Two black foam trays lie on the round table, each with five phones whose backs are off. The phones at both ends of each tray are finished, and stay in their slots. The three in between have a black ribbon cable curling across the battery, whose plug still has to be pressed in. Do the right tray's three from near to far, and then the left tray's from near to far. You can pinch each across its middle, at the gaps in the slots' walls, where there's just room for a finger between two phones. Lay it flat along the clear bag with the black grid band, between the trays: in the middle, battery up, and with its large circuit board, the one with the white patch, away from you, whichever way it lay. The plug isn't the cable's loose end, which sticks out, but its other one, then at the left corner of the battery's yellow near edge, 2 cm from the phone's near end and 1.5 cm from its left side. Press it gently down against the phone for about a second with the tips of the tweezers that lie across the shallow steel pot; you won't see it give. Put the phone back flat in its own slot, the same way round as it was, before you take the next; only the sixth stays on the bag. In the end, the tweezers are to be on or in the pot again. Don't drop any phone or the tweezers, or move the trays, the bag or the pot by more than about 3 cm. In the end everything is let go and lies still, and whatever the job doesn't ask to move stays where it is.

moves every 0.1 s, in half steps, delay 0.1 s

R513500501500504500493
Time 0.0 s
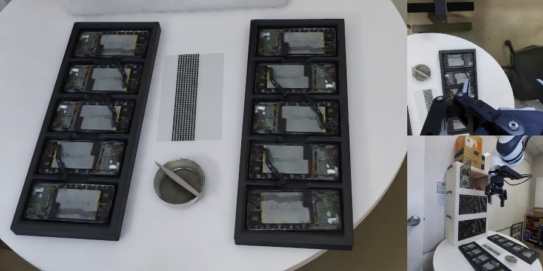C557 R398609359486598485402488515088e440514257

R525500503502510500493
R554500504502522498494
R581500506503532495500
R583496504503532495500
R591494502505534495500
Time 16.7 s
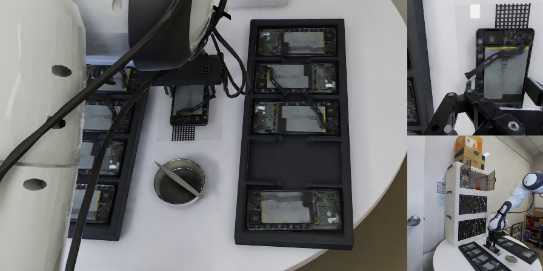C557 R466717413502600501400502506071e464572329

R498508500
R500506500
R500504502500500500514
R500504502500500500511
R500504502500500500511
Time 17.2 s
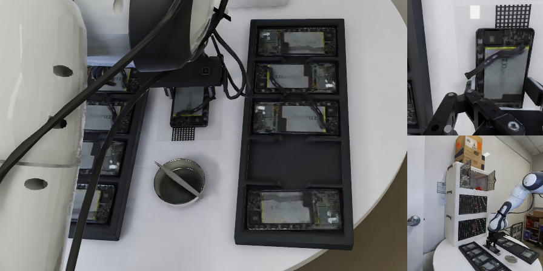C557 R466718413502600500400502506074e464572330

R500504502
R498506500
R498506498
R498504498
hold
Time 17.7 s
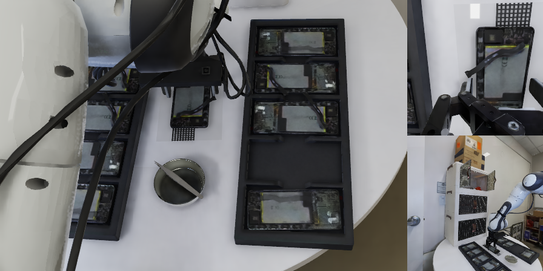C557 R466718413502600500400502506082e464573330

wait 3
R498486500
R498472500
R499438496500498502500
R497404488500496502500
R494390464502484502473
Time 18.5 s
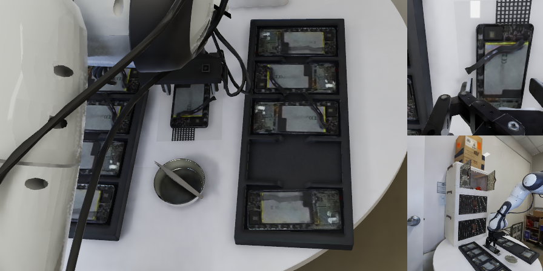C557 R466716414502600501400502506082e464571329

R492388438504474501473
R489414404505462503475
R488440384509454504485
R486464374511448506495
R485476368513446505500
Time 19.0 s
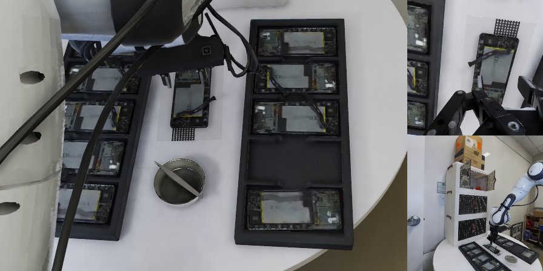C557 R465702408502600504401503488055e465558323

R483480370514444507500
R482476373516444507500
R481472377516444509500
R481470379516444509500
R483470385514446509500
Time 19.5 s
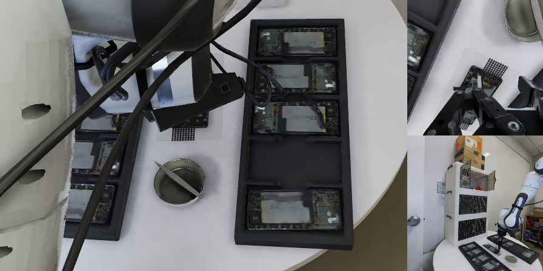C557 R463703388496599511410501457055e472550316

R485470395514450507500
R487470415513460505500
R486476429511466506500
R485480440511472506500
R487482450509476504500
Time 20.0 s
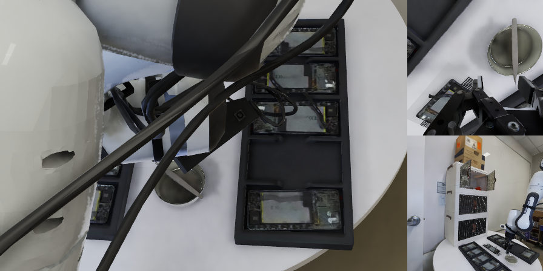C557 R462703373489598513424500435055e479547310

R488484456509478504500
R491482469509484502500
R490484475509488504500
R491488479509490502500
R491492479507490505500
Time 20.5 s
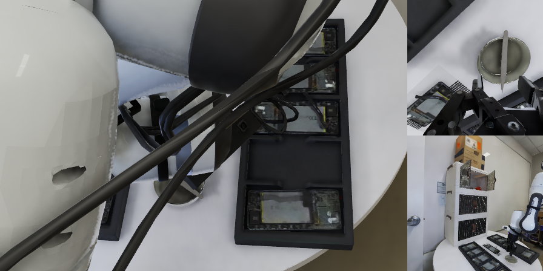C557 R461704368486598514431500428055e481547308

R493494477507490505500
R496496480507492503500
R495498485507494503500
R493496489507496503500
R494494493507496503500
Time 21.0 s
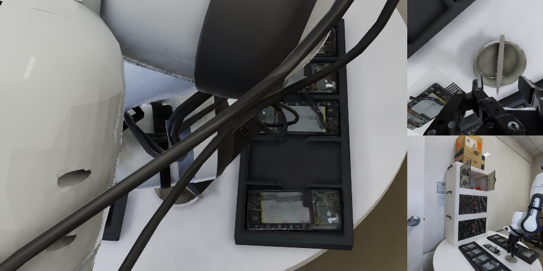C557 R460705365485598513433500426055e482547308

R494492493507496503500
R497490495509496502500
R497490495509496502500
R497490495507496503500
R498492490
R498492492
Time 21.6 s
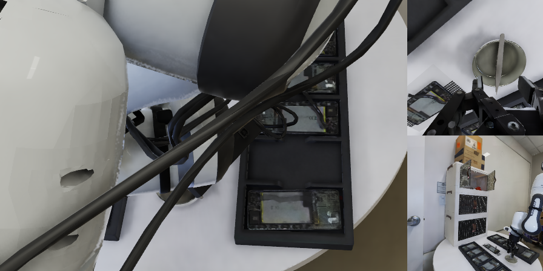C557 R460705365484598515434501425055e483547308

R499492496
R498492498
R498494500
R498494502
R500494502
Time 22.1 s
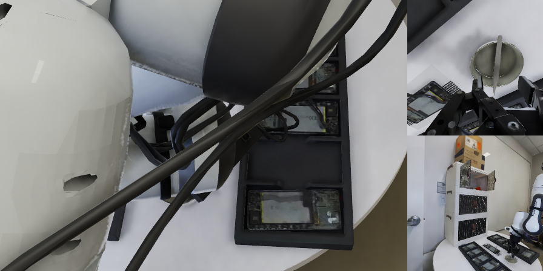C557 R460705364483597516435501424055e483547307

R502496500
R502498498
hold
hold
hold
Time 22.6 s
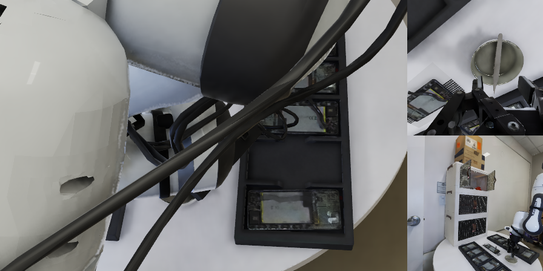C557 R460704365483597517435502424055e483547307

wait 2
R502516502500500498471
R502526502500500498471
R503536503500500498473
R499538506500500500483
R496540511500500500492
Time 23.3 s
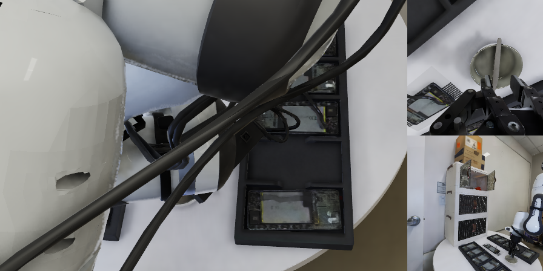C557 R460705363484598515435501424030e483547307

R497540515
R500540516
R498542517
R498542517
R498538517
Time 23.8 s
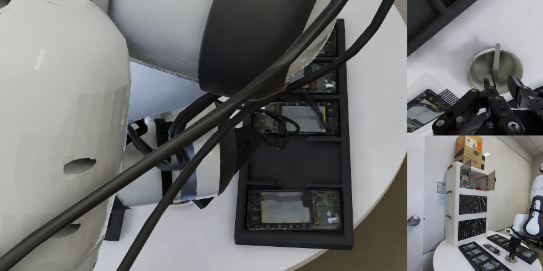C557 R460709362484598514435500424026e483549309

R498532517
R498526519
R498522519
R498520519
R497518515
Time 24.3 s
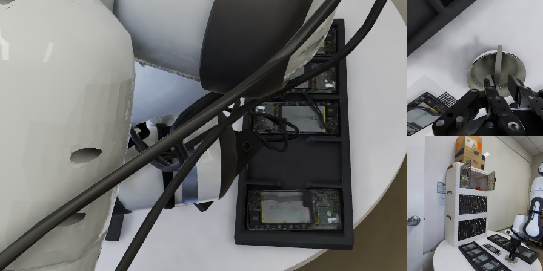C557 R460711363484598515435501424026e482552311

R498514511
R499508504
hold
hold
R502496498
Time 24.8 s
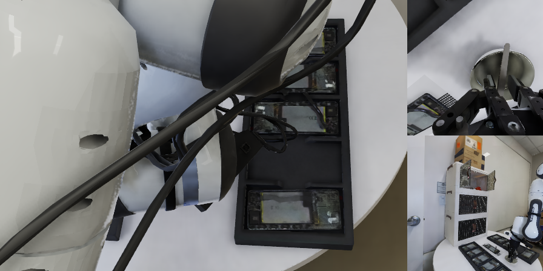C557 R460714365484597516435502424026e482554314

R500496498
R500496498
R500496498
R500496498
R500496498
R500496498
R500496498
R500496498500500500474
R500496498500500500474
R500496498500500500476
R500496498500500500486
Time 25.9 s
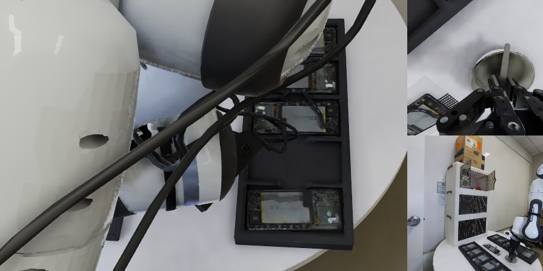C557 R460714365484597516435502424012e482554314

R500496498500500500491
R500496498500500500491
R499498496500500500491
R499498496
hold
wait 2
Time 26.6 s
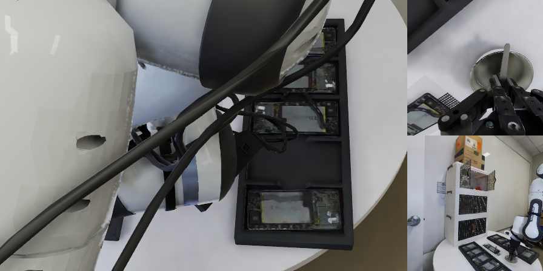C557 R460713364484597516435502424010e482554313

R500486500
R500474500
R501448506498500498491
R502428508495500497491
R511434520487500487491
R519446529479500478491
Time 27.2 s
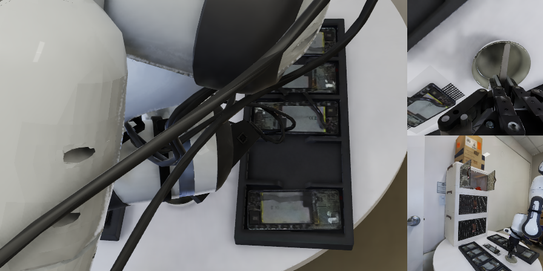C557 R459707366485598516435502424010e480550311

R522466544471500470491
R518482564466500465491
R520494580464502459491
R521504585464502457491
R525510587462502457491
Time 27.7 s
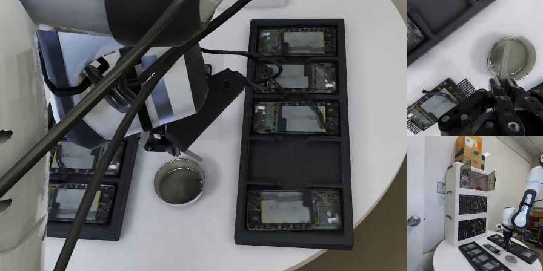C557 R463700374504600499436502424010e469543311

R527518584462502459491
R523528565472502474491
R521536559474502477491
R523538550475504479491
R522534542477504480491
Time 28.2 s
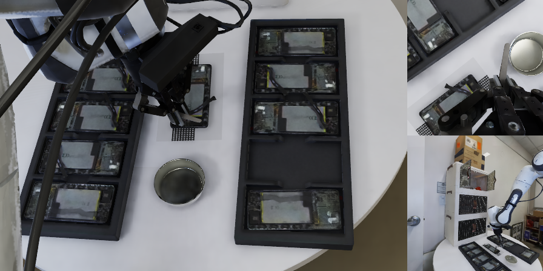C557 R465697385526595482436503423010e458549319

R515538540480502484491
R509544533483502487491
R510546526485502489491
R508542519488502492491
R509542512489502496491
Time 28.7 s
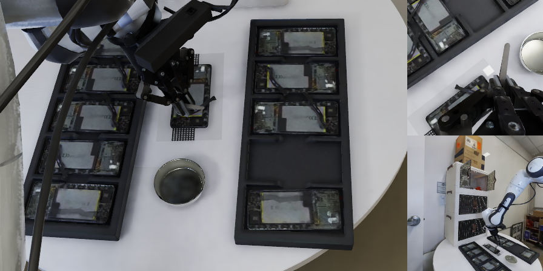C557 R467700391534590475436503423010e454557325

R508542508491502498491
R507542505491502498491
R507540503491502498491
R504538501493500497491
R502532502494500499491
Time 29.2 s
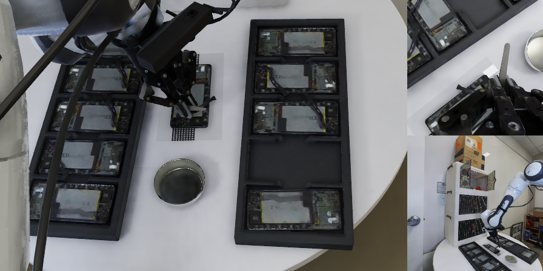C557 R467703392535590473436502424010e454561327

R502528502494500499491
R504524501494500499491
R504524501494500499491
R504524501494500499491
R504524501494500499491
R504522501
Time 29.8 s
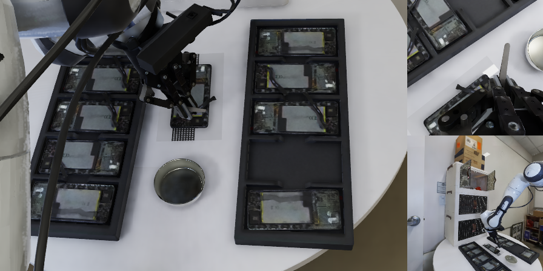C557 R467704392536589472436502424010e453562328

R502516502
R500508502
hold
R500496500
R500494498
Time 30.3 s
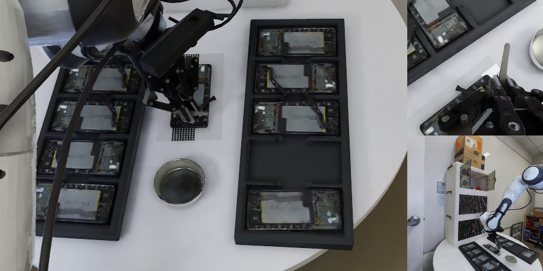C557 R468708392536588471436501423010e453566329

R499496496
R499496496
R499496496
R499496496
R499496496
R499496496
R499496496
R500500498
R500504502
R500506502
R500510502
R500514498
R497518495
R497518495
R497518497
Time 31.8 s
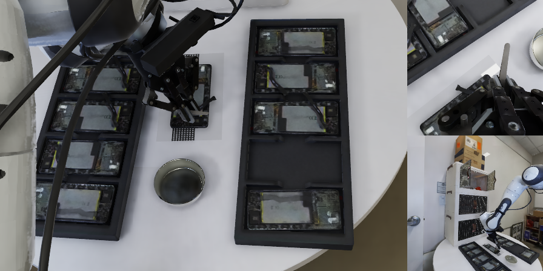C557 R468708392536588470436500423010e453566329

R498516498
R498514500
R498514500
R498514500
R498512500
R498510502
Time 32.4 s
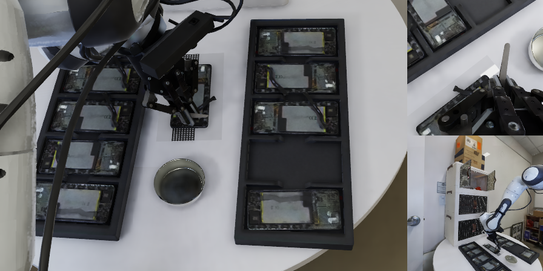C557 R468709391536588470436500423010e453567329

R499508504
R499508504
R499506504
R499506504
R499506504
R499506504
R498506502
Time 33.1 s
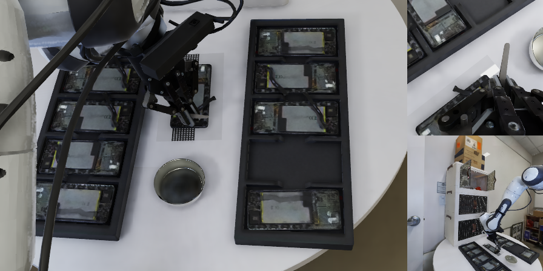C557 R468709392536588470436500423010e453566329

R498506502
R498506502
R498506502
R498506502
R498506502
R498506502
R498506502
R498506502
R498492502
R498478502
R497464497505500503491
R496450491505500505491
R495450466511502514491
R492452446517502521491
R491456422523502530491
R487460403527502537491
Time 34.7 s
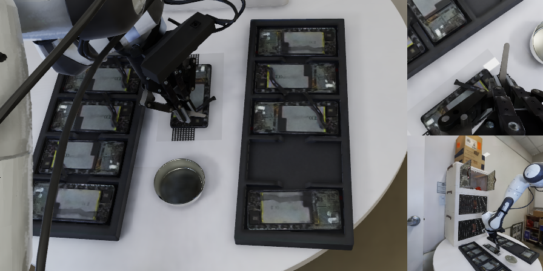C557 R466708392530593479436503423010e455562327

R482460393528500541491
R477458388528498543491
R476458391530496541491
R474458393530494541491
R474460401529494537491
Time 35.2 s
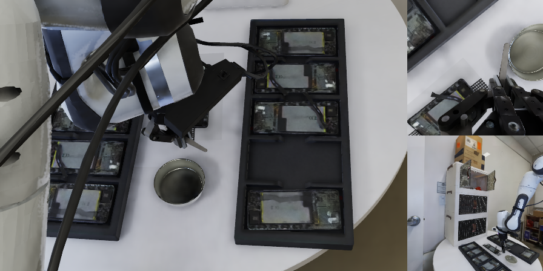C557 R464708379505600499433503426010e467550318

R476462411526494533491
R480476431520494524491
R484490446514494517491
R487492468508492510491
R484500483505490505491
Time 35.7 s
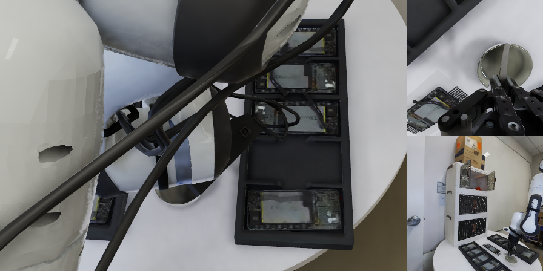C557 R462707366487598514432502427010e479548310

R486506493503490503491
R491510496500490502491
R495510497500490500491
R500510500500492498491
R503512503500492498491
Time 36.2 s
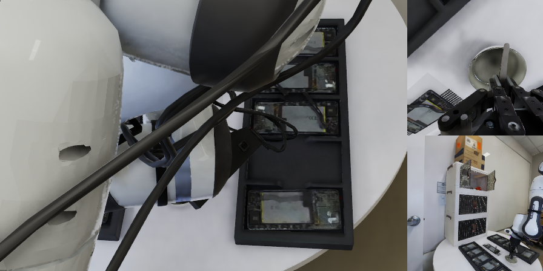C557 R460710364484598516432501427010e481550311

R501512506500492498491
R500510508502490498491
R500508508502490498491
R499504506501490496491
R499500506499490496491
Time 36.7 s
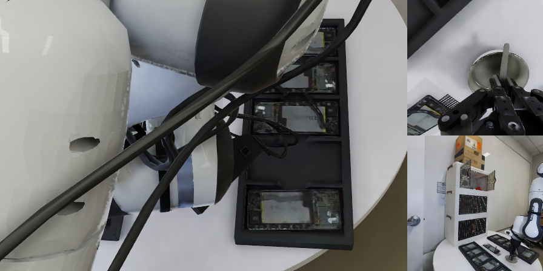C557 R460712363484597516432501427010e481553313

R500496508499490496491
R500494508500492498491
R501492506500492498491
R501494506500492498491
R501494504500492498491
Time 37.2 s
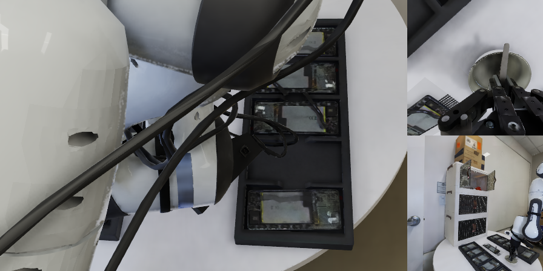C557 R460713364485597516432502426010e481553314

R500494502498494498491
R500496498
R500494498
R500494498
R502494498
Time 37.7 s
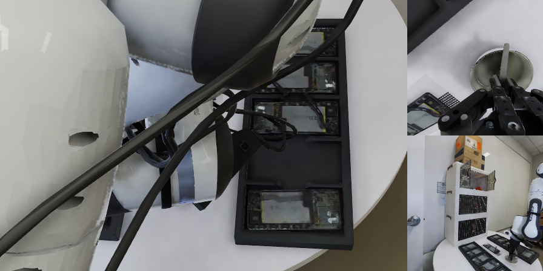C557 R460713365485598515435502424010e481553314

R503494497
R503494497
R502496498
R501496496
R499498496
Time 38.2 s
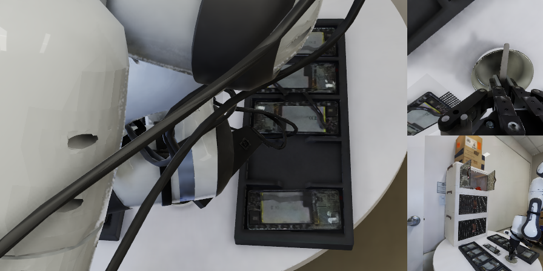C557 R460712365485598515435502424010e481553313

R497498495
R497500495
R497500495
R497500497
hold
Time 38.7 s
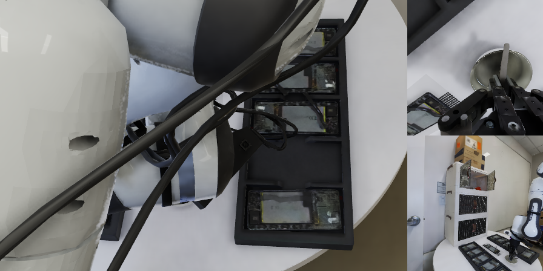C557 R460712364485598515435501424010e481553313

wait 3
R500504502
R500508502
R500510500
R500512500
R500512500
R500512500
R500512502502500500516
R500512502502500500516
R500512502502500500516
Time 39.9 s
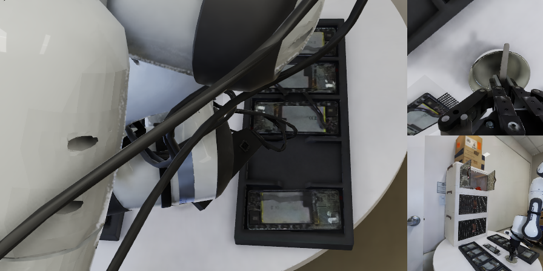C557 R460712364485598514435501424011e481553313

R498510502502500500514
R497508505502500500505
R497506505
R499502506
R501500506
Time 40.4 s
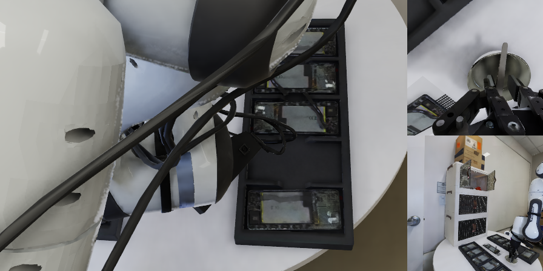C557 R460714363485598515435502424026e480554314

R503500505
R503500505
R503500503
hold
R500488500
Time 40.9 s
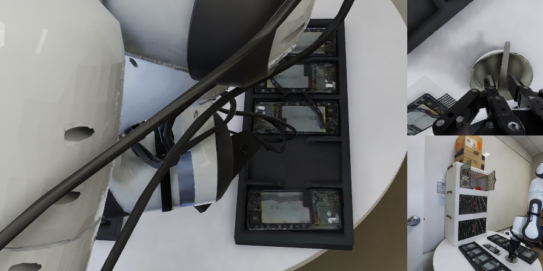C557 R460713364485598516435502424026e480553314

R500474498
R500454502
R501432504498504500500
R504434518496514499500
R510444525491522496500
R511460541489534494540
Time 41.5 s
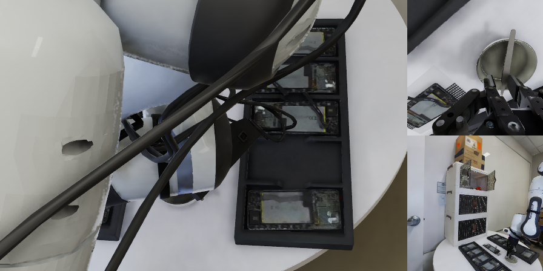C557 R460708368486597517432503426026e480551312

R509474559486542493540
R507484576486548493540
R509488586486550491540
R511492588486552493536
R516496589484552493527
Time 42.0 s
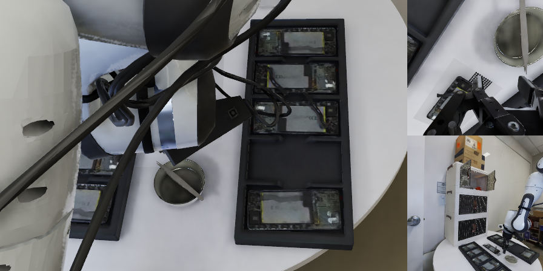C557 R461704381493599515415502448059e473549314

R518502588485554495518
R518508590483554496509
R518512590483554498500
R516514591483554498500
R515524585484550500500
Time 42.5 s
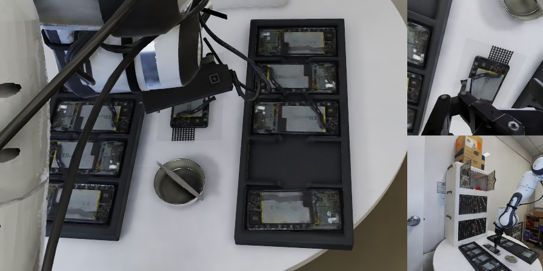C557 R464702398500600509402502478082e465552320

R515532577485544499500
R513550561488534501500
R512560543490526500500
R510560526490518502500
R507556515492512502500
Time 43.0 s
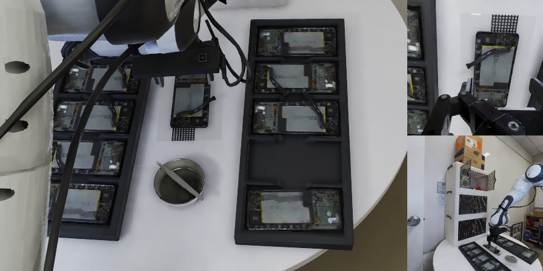C557 R465707411502600504400502501082e461562326

R508546507492508502500
R507536503494506501500
R506528499494504501500
R505524497494504501500
R505522495494502501500
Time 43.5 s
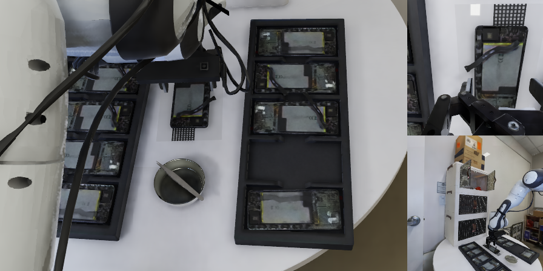C557 R465714413502600503400502504082e461569329

R505522493494502501500
R503522493494502501500
R504520491
R505514493
R505510493
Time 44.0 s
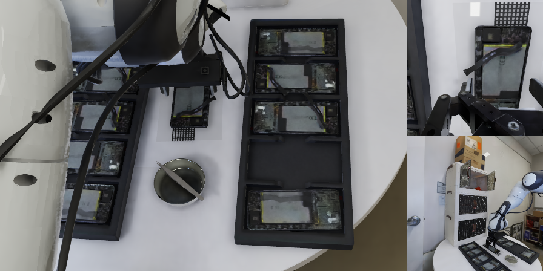C557 R465717413502600502400502504082e461571330

R505506495
R505506495
R505506493
R503506493
R503504495
hold
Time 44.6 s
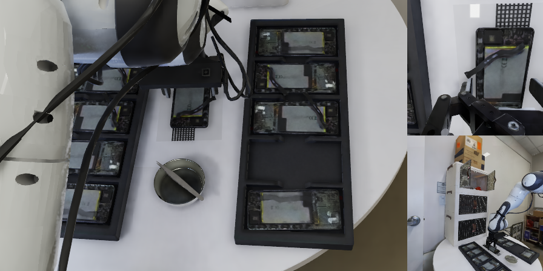C557 R466718413502600501400502506082e461572330

hold
hold
hold
hold
hold
